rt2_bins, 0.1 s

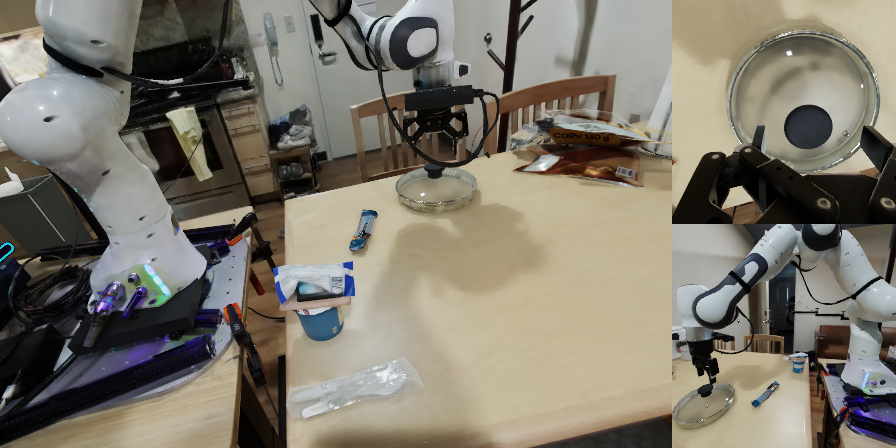R 637 169 115, 1 0 -100, -93 38 -1, 88. Camera 316 -581 475, 5 84 -54, 97 -17 -17

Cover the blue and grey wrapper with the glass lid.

0 128 128 128 128 128 128 0
